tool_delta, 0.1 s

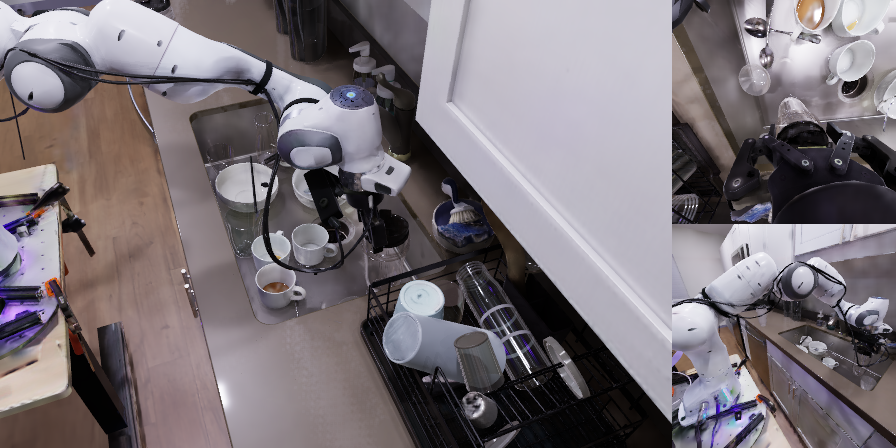R 73 805 750, 14 99 3, -28 1 96, 88. Camera 805, 0 72 70, 100 0 0

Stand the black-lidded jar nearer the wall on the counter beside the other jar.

R493501504499498501499
